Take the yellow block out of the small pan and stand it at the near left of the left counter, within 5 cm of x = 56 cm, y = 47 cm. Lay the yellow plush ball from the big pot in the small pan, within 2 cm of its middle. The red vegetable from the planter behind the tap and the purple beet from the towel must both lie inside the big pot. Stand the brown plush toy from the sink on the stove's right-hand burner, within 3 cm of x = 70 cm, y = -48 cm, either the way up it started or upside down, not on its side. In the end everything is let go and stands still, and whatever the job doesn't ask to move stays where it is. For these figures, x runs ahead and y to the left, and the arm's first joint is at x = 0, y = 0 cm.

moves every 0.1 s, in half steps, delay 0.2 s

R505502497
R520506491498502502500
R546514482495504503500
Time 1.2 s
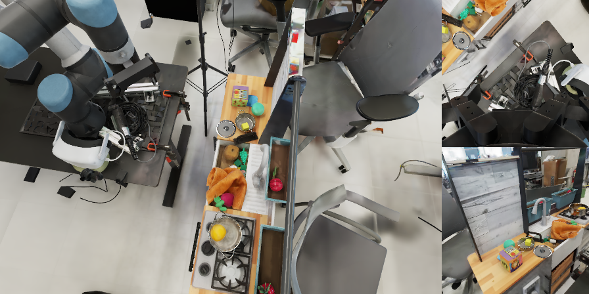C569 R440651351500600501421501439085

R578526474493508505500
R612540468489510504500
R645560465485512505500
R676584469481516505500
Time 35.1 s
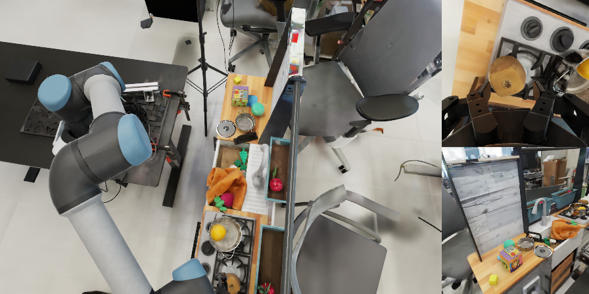C569 R505737210513598514483488598059

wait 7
R501504514501502506500
R500510547501508518500
R495516595502516535500
R488518646499526553500
R478514685494534566500
R467504705487536573500
R459496704478536573500
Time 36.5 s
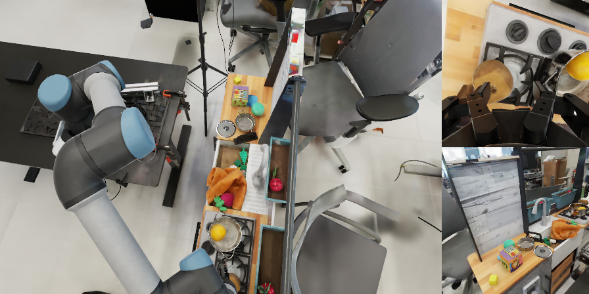C569 R504740223498599514493486599059

R455486681476530567500
R462484641477522551500
R473484593484514534500
R484486554488508520500
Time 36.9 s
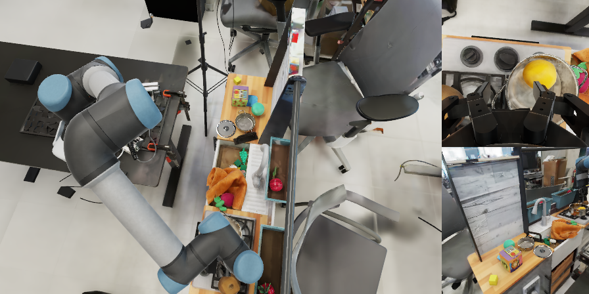C569 R499741246471595509510494599059

R493490529494504509500
R497492514
R501492508
R501492504
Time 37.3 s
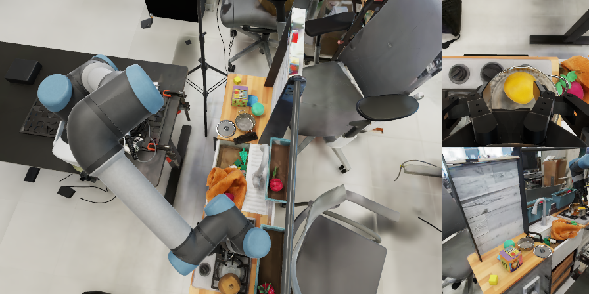C569 R496740252463593506514499599059

R502492502
R502494500
hold
hold
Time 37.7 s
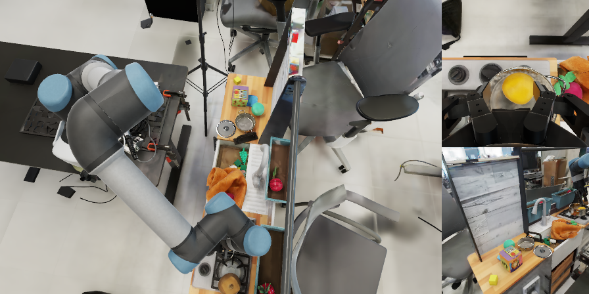C569 R496739253463593506514500599059

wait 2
R503510505
R504520509
R506530513
R507538518
R505546517
R505550517
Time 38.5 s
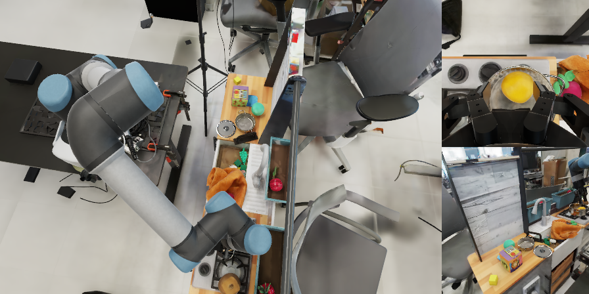C569 R497740254463593505514500599059

R501554514
R500556510
R499556508
R499558506
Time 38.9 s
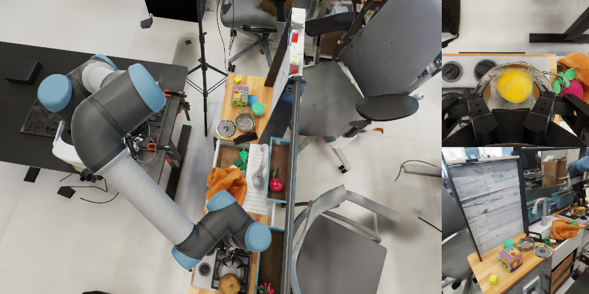C569 R498744255464593505514500599059

R497554506
R497552506
R497546506
R497540506
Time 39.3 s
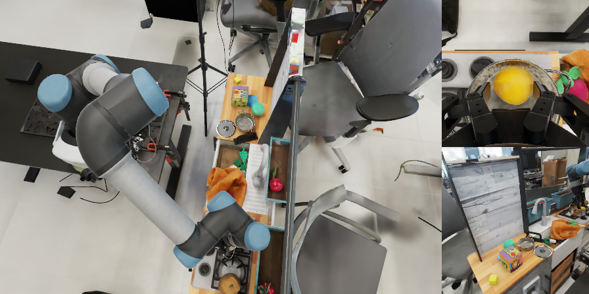C569 R498750255464593505514500599059

R497534504
R497526504
R497522504
R497518504
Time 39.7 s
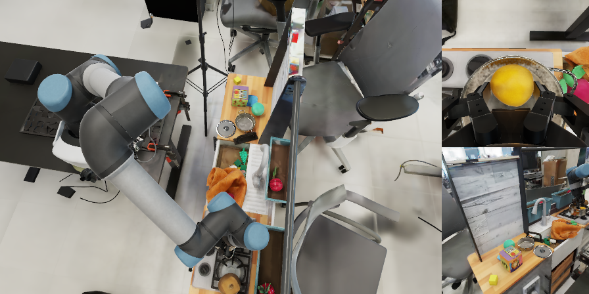C569 R498753255463593505514500599059

R497514504
R497514504
R497512504500500502460
R497512504500500502460
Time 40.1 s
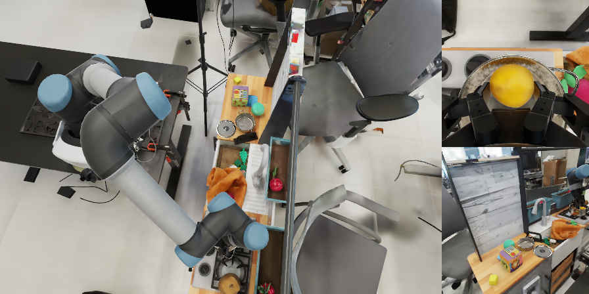C569 R498754256463593505514500599059

R497510504500500502460
R498506502
R498502502502500500460
R498500502502500500460
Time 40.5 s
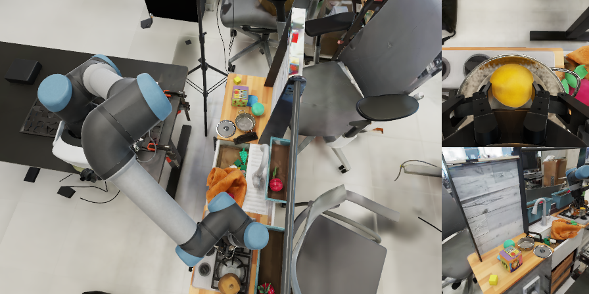C569 R498755256463593505514500599049

R502492500502500500460
R506486499
R519464497
R530442493
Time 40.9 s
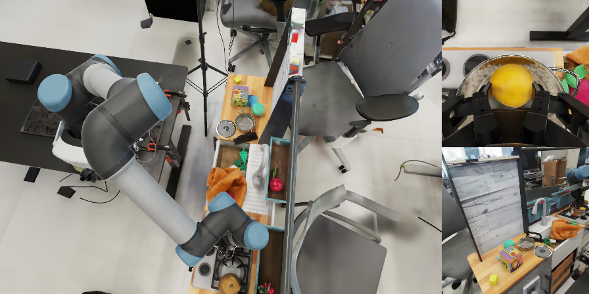C569 R498754256463593505514500599049

R546412492
R559384488
R530372505500486498490
R496366524501472496490
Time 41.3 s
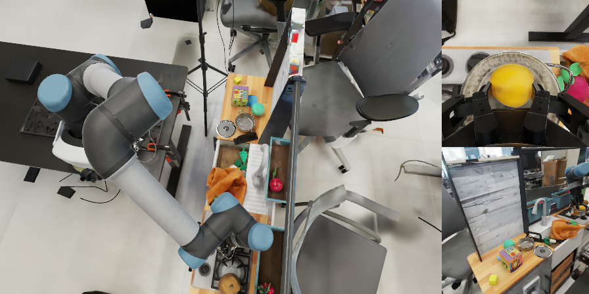C569 R502748255462592506514499599049

R455370545503458494490
R426376560503450492490
R411384565503446492490
R404390568505444493490
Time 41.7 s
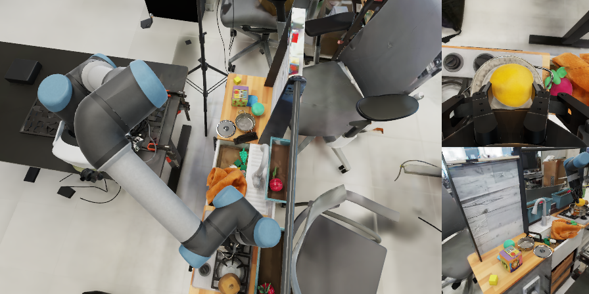C569 R502736258463593503504498600049

R411402563503450494490
R419412556503454494490
R433426545503464496490
R447440535503470496490
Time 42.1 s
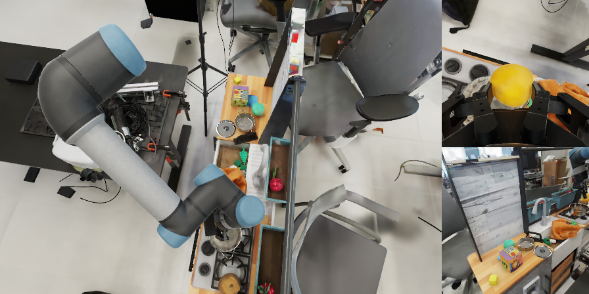C569 R490723267465594497480496598049

R461452525501478496490
R470462517501484496490
R480472511500490498490
R485478505498494498490
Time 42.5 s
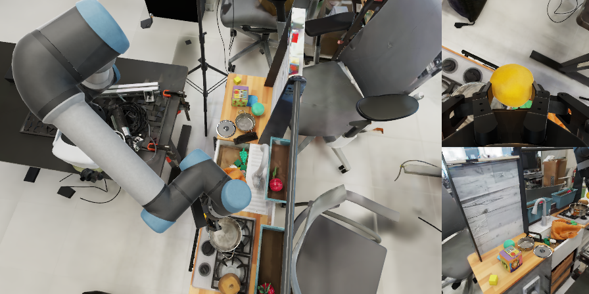C569 R484717272467594494468495595049

R490482500
R492484497
R494486497
R497488495
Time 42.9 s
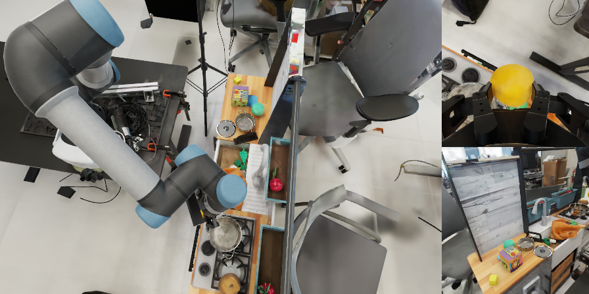C569 R482716273468594493466495594049

R497488495
R499492496
R500496498
hold
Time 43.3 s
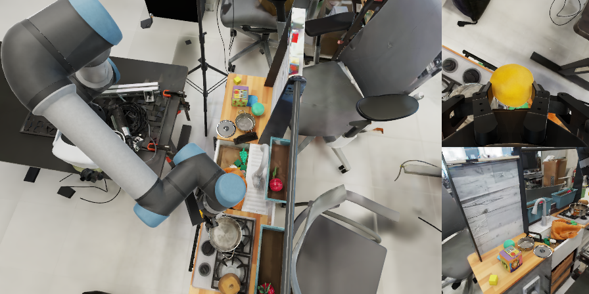C569 R482714272468595493465496594049

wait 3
R514508515502494500490
R546524551505476497490
R589546612507452495490
R635574687510424492490
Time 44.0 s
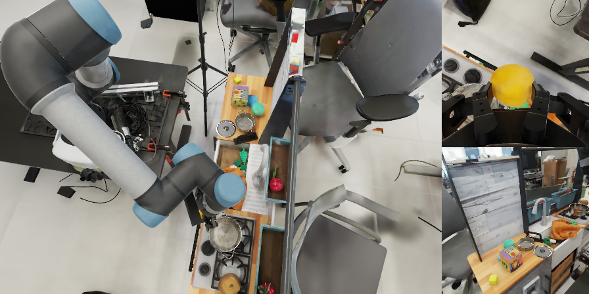C569 R483714273469595492464496593049

R617566670508432491490
R637584730510414490490
R601566681507434493490
R614582744510414492490
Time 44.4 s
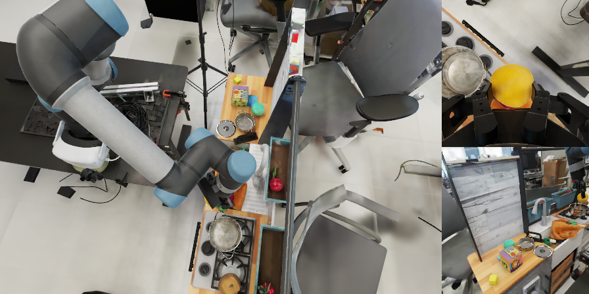C569 R497721291475596487440495580049

R583566692507432493490
R589582758510410492490
R562564705507430493490
R562578763510412492490
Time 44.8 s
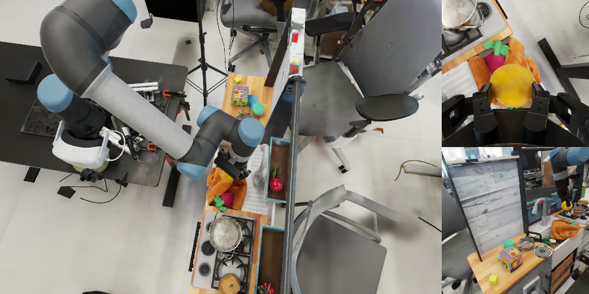C569 R508728313482597484420495560049

R542562707507432495490
R535570752507418493490
R520554693507438495490
R511560720507428495490
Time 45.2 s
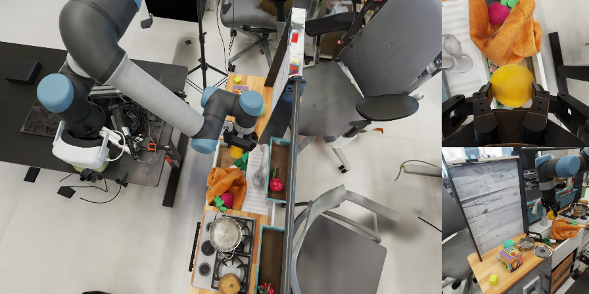C569 R517736344492598483404497528049

R501558718507430495490
R494552690505438497490
R493540641505456497490
R492528588502472498490
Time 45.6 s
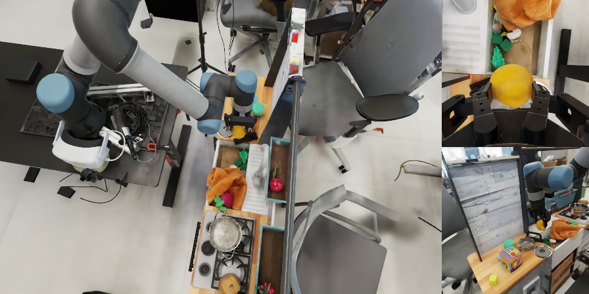C569 R519742369499599484400499500049

R493518550502484500490
R493512525500492500490
R493510515
R494508509
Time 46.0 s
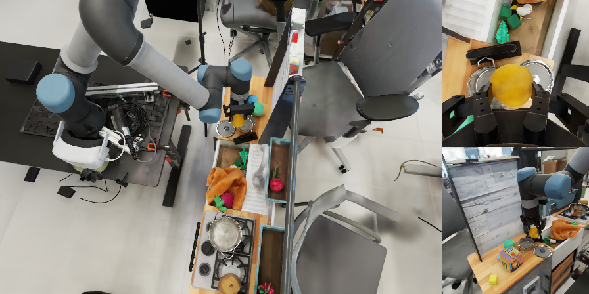C569 R518745379502599485401500488049

R495508507
R497506504
hold
hold
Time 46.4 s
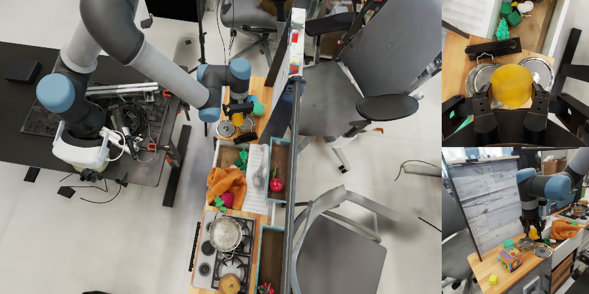C569 R518746380502599485401500487049

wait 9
R510502502
R517508507
R526514511
R530520516
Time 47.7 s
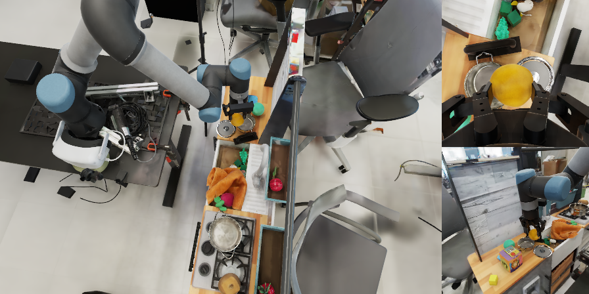C569 R518746380502599485401500487048

R533522518
R533524520
R535524521
R535526523
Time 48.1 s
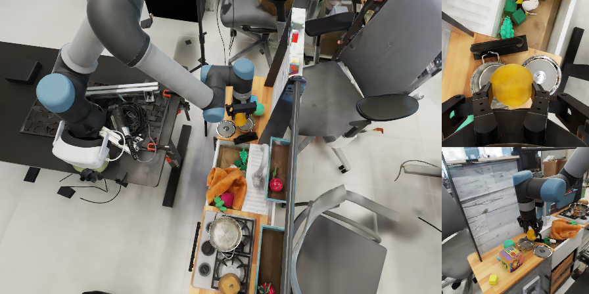C569 R522748381502599485401500488048

R533526522
R531528522
R525532519
R519536516
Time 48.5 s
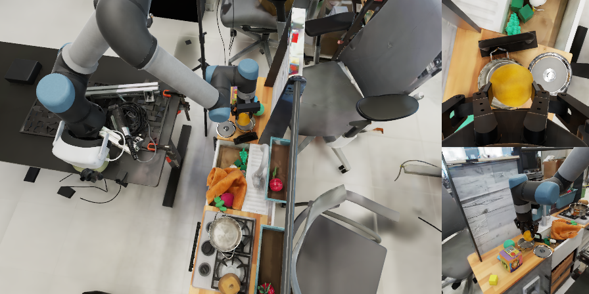C569 R527750383502599485401500488048

R512540512
R506544509
R503544507
R501542506
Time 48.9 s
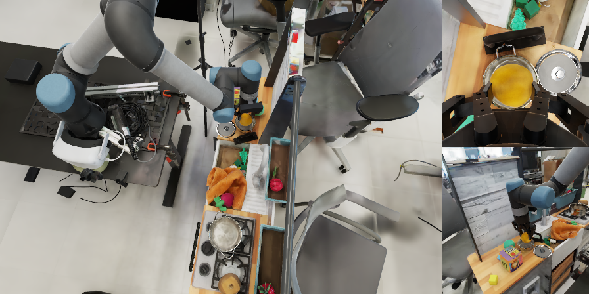C569 R529754384502599485401500488048

R499536506
R499530506
R499524506
R499518504
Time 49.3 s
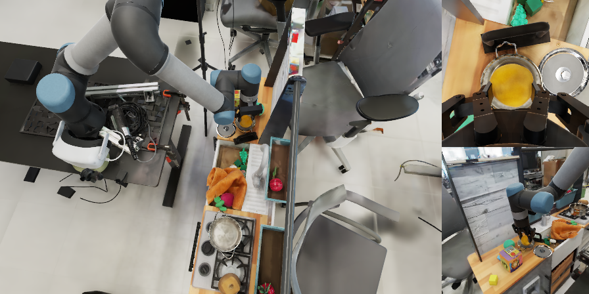C569 R529758385502599485401500488048

R499514504500500500520
R499510504500500500520
R499508504500500500520
R499506504500498500520
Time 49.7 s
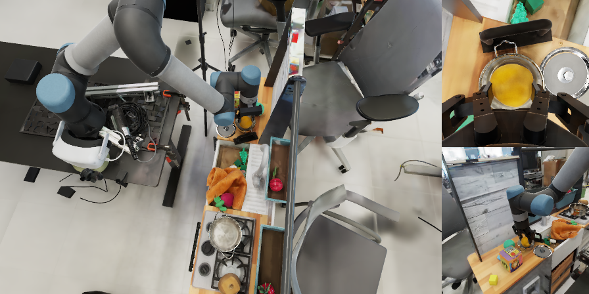C569 R529761385502599485401500488048

R499496506500498500515
R499488506
R499464508
R499442508
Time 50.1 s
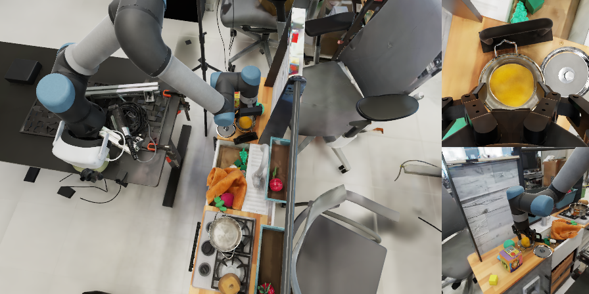C569 R529761385502599485401500488068

R485416495498490500500
R473396481496478499500
R456384463494466497500
R445380447492456497500
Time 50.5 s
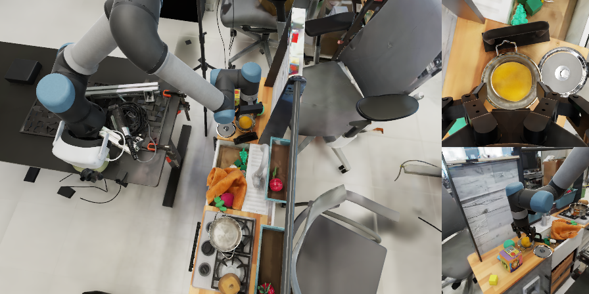C569 R529756385502599484401500486068

R437378436491448496500
R432378429491446494500
R430378424491444494500
R429378422489442494500
